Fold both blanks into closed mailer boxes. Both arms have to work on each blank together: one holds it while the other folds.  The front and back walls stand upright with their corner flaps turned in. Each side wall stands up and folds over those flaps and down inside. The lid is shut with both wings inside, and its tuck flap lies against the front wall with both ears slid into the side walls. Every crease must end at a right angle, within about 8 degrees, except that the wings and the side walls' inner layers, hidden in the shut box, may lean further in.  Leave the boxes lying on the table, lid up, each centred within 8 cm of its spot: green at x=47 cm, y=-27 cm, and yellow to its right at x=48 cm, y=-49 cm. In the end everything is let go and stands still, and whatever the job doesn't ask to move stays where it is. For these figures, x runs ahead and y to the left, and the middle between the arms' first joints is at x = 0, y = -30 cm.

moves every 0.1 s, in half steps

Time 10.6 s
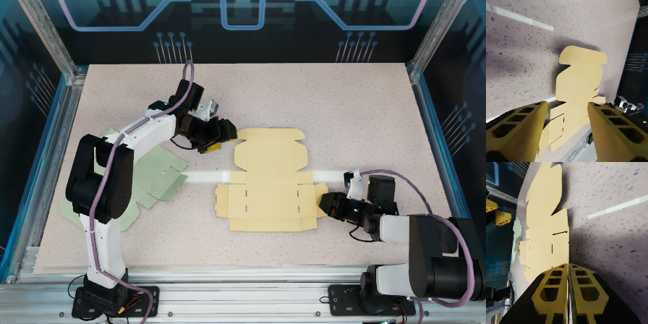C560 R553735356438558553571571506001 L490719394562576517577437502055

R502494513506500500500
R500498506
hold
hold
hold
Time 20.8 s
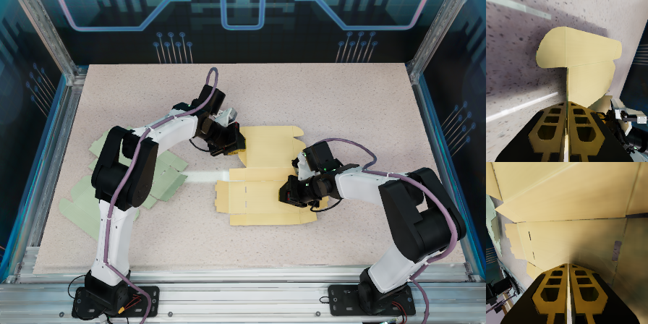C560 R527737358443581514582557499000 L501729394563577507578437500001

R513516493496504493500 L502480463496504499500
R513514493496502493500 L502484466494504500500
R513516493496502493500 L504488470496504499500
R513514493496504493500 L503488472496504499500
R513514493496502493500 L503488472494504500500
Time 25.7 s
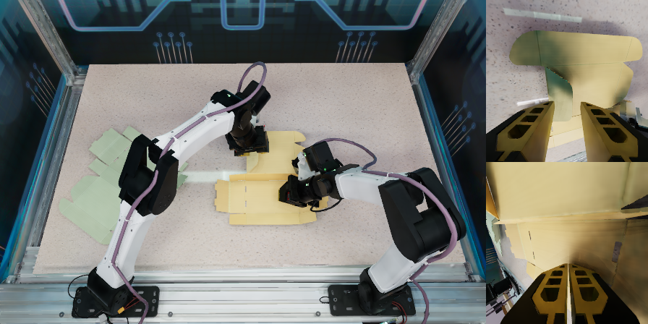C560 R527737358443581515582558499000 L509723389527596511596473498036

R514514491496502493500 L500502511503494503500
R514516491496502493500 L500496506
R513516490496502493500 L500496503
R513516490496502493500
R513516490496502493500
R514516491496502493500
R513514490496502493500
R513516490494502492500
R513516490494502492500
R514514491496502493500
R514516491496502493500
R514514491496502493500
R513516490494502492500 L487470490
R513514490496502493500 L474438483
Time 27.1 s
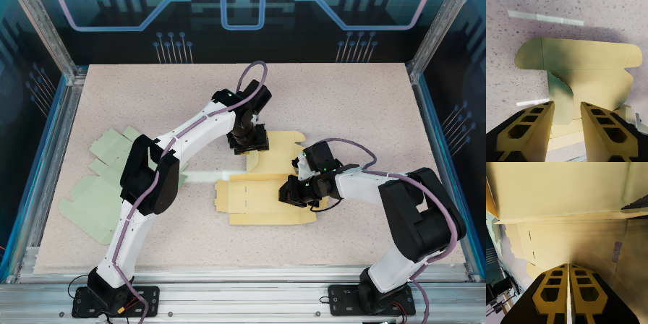C560 R527737358443581515582558499000 L508723390525596512597475500036

R513516490496502493500 L469434472506514506500
R514516491494502492500 L466428464513528510500
R514514491496502493500 L467426459521540513506
R514514491496502493500 L461438454524546518506
R514516491496502493500 L466454449523550522506
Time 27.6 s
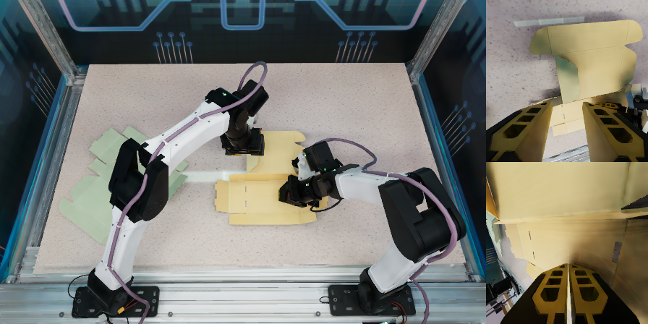C560 R527737358443581515582558499000 L504716384521597512597481486041

R513516490496502493500 L468464449521552524500
R513516490494502492500 L478472451524552524500
R511514491496502493500 L485478452524550524500
R513516490496502493500 L494478452526550522506
R514516491494502492500 L500478455526550522506
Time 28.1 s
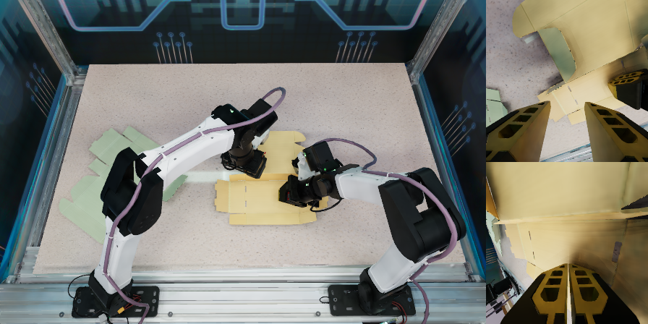C560 R527737358443581515582558499000 L503716371509598515587499452048

R514514491494502492500 L500478458527550521506
R514514491496502493500 L501478462528548520500
R514514491496502493500 L502478463530548518505
R513516490494502492500 L507476467530548515500
R513516490494502492500 L508476469530548515505
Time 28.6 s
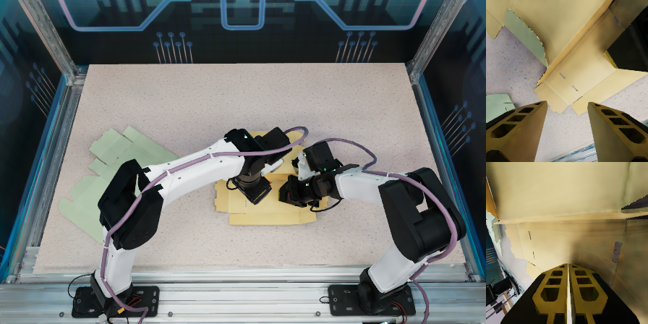C560 R527737358443581515582558499000 L504718359500597522566517427056

R513514490496502493500 L510476470531548514500
R514516491496502493500 L508478469531548514500
R514514491496502493500 L508478469528548514500
R514514491496502493500 L511482474528548514506
R513516490494502492500 L514490477528546514506
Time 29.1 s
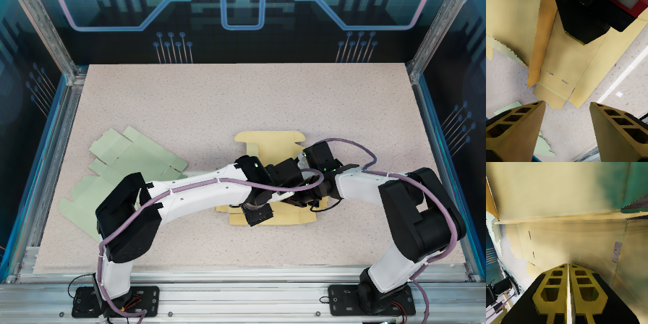C560 R527737358443581515582558499000 L507719349496594533537532413062

R513516490494502492500 L514498480528546514506
R513516490494502492500 L517502480528548514500
R514514491496502493500 L518504484530546512505
R514514491496502493500 L517500489527542510500
R514516491494502492500 L516494496524534507500
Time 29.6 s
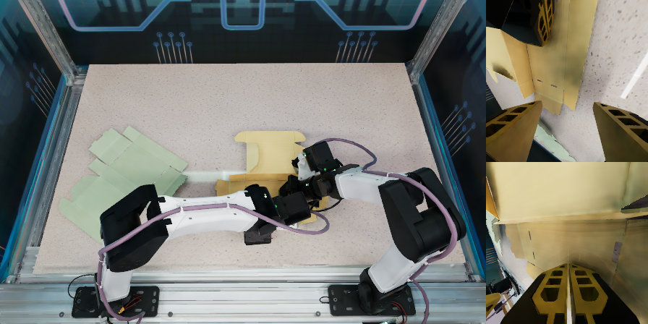C560 R527737358443581515582558499000 L509725342495591542507542410070

R513516490494502492500 L513494507520520500500
R513514490496502493500 L509496514518510496500
R514514491496502493500 L503502517517504494500
R514516491494502492500 L503504514514502494500
R513516490494502492500 L504504513514502494500
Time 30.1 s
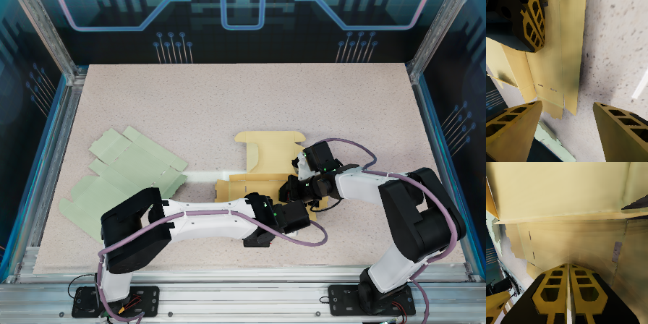C560 R527737358443581515582558499000 L510727342497588547498547412070

R513514490496502493500 L506504511513502493500
R514514491496502493500 L504508510513500496500
R514516491494502492500 L502504510510500496500
R514516491494502492500 L502500510510500496500
R513514490496502493500 L500502508508500497500
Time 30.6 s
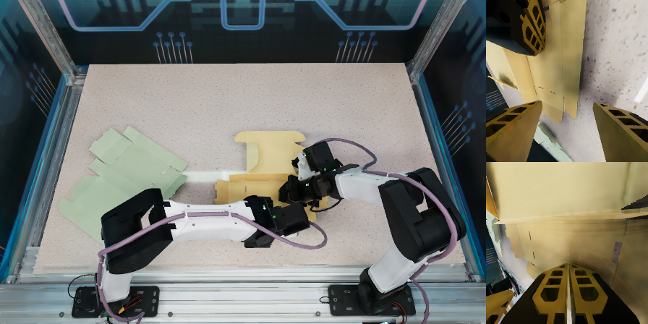C560 R527737358443581515582558499000 L511729342499587549499549413070

R514514491496502493500 L499500507508500497500
R514516491494502492500 L500498508508500497500
R513516490494502492500 L499498507507500499500
R513516490494502492500 L500496506507500499500
R514514491496502493500 L501494504
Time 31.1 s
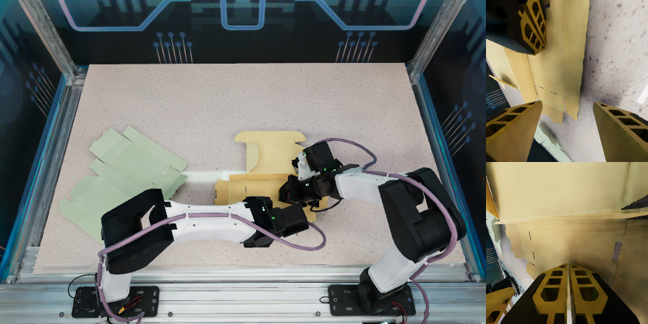C560 R527737358443581515582558499000 L511729343499586551499551414070

R514514491494502492500 L500496503
R514516491494502492500 L500496503
R513516490496502493500 L501494501
R514514491496502493500 L501494501
R514514491494502492500 L501494501
R513516490494502492500 L501504504
R513514490494502492500 L501512507
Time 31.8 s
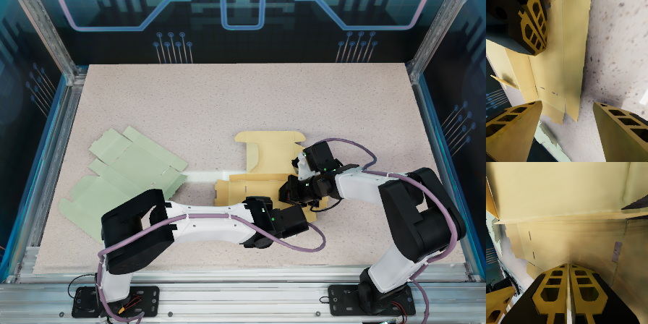C560 R527737358443581515582558499000 L511729343499585553499553415070

R514514491496502493500 L500514506
R514516491494502492500 L499516510
R514516491494502492500 L497516514
R513516490494502492500 L499516516
R514516491494502492500 L497516520
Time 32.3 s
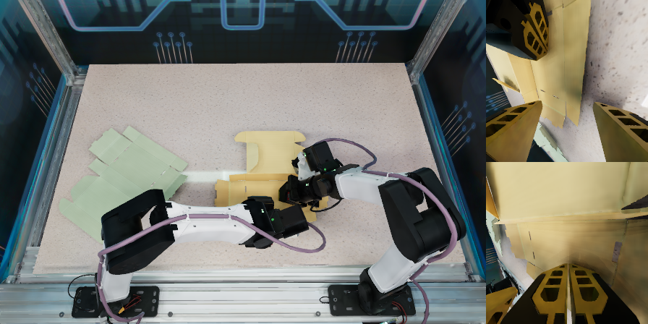C560 R527737358443581515582558499000 L512730344502584554498554416070

R514514491494502492500 L493518524
R514516491494502492500 L492518528497496503500
R514516491494502492500 L493520521497496503500
R514514491494502492500 L494520514
R514516491494502492500 L497520509
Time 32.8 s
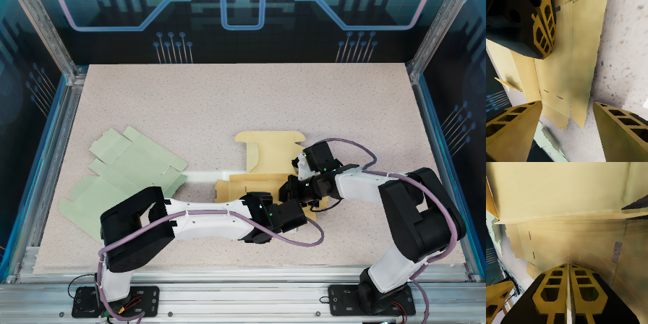C560 R527737358443581515582558499000 L512729346502584554499554416070

R514516491494502492500 L496520507496498504500
R513514490494502492500 L496520507496498504500
R513514490494502492500 L496520507496498504500
R514516491494502492500 L497518506
R514516491494502492500 L501510504
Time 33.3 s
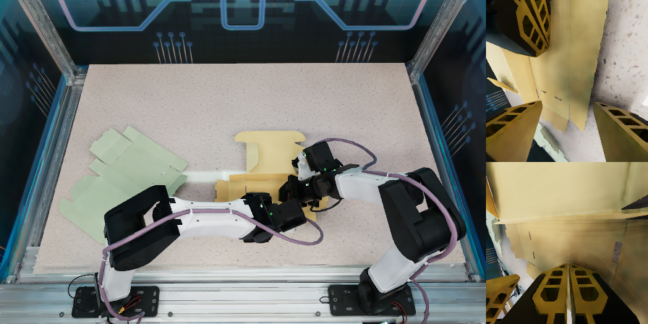C560 R527737358443581515582558499000 L510732347499584554498554416070

R514514491494502492500 L504502501
R514514491494502492500 L506498500
R514516491494502492500 L507496499
R514516491494502492500 L507496499
R514514491496502493500 L507496499
R514514491494502492500 L506496500
R513516490494502492500
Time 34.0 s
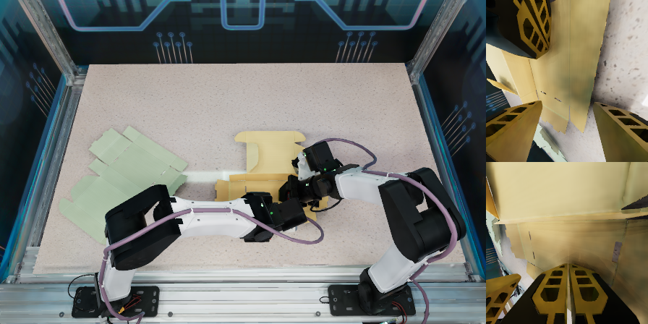C560 R527737358443581515582558499000 L511732347499585553499553415070

R513516490494502492500
R514516491494502492500
R514514491494502492500
R514516491494502492500 L500498508
R514516491494502492500 L499498516
R514516491494502492500 L497496517497500494495
R514516491494502492500 L497498514491500489495
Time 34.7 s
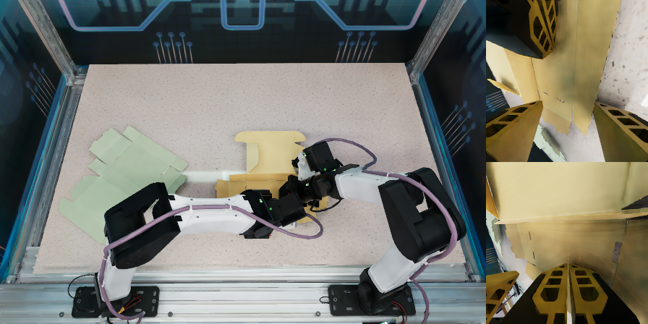C560 R527737358443581515582558499000 L511732349500586552500552414067

R513516490494502492500 L499496513483502483494
R514516491494502492500 L499494510474504480494
R514516491494502492500 L499494504466506478494
R514516491494502492500 L500492500462506476494
R513514490494502492500 L497492503460504475494
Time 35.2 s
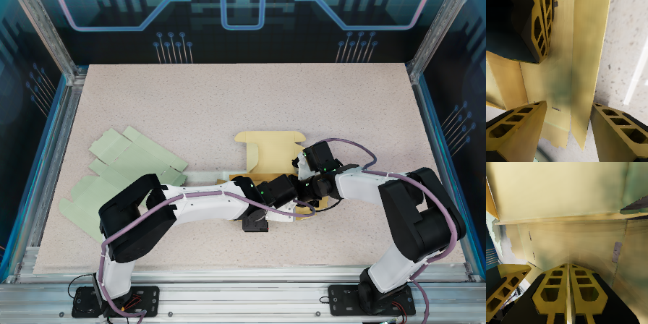C560 R527737358443581515582558499000 L512734350511594532499533406056

R513516490497502492500 L494492506459502476494
R514516491497500492500 L490490507462498479494
R515516487496500490500 L486490506466496483494
R515516484494498492500 L483494503476492490494
R515516484494498492500 L482500502483492497494
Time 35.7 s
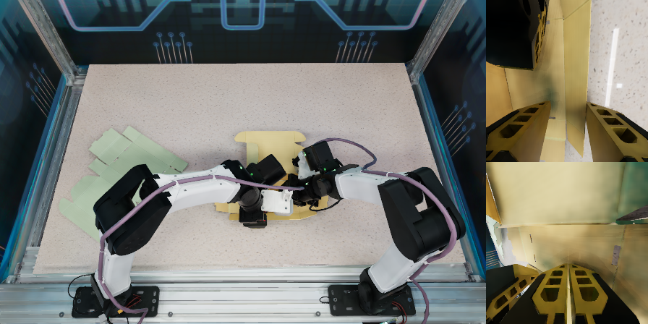C560 R527737359443581517581558498000 L513734349524597510497511401045

R515516484494498492500 L483500503492490500494
R514516483494498492500 L483500503494490503494
R514516483494498492500 L484500504497492503494
R514516483494498492500 L483500506499490504494
R514516483494498492500 L483500506499490504494
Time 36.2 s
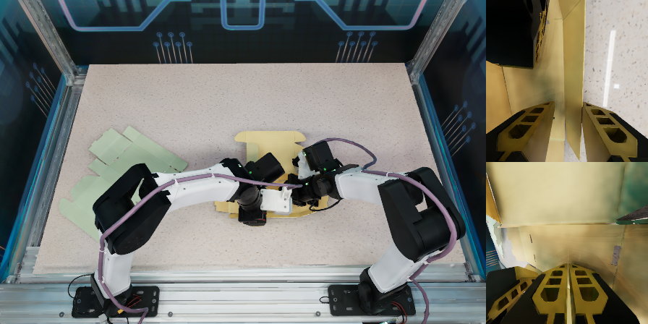C560 R527737359443581517581558498000 L513734349525596508497509400034

R514516483494498492500 L483500506499490504494
R514516483494498492500 L483500506499492504494
R515516484494498492500 L484500504499492504494
R515516484494498492500 L486500506500492503494
R514516483494498492500 L487500507501492504494
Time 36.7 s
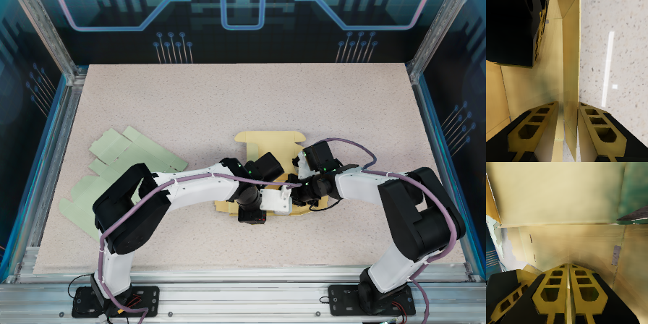C560 R527737359443581517581558498000 L513734348525596507498507400024

R514516483494498492500 L489500509501494504494
R514516483494498492500 L489500509503494503494
R514516483494498492500 L492500509503496503494
R514516483494498492500 L494502509503498503494
R515516481494498492500 L496504507503498503494
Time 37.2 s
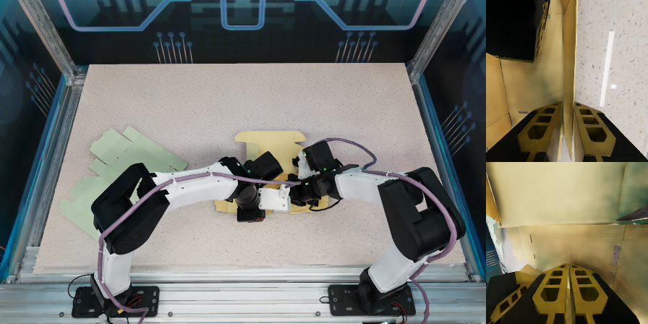C560 R527737359443581517581558498000 L512734348524597506500507400013

R515516484494498492500 L497504506503498503495
R515516484494498492500 L497502506504498501495
R514516483494498492500 L499502507504498501495
R514516483494498492500 L497504506503500500495
R514514480494498492500 L499506496
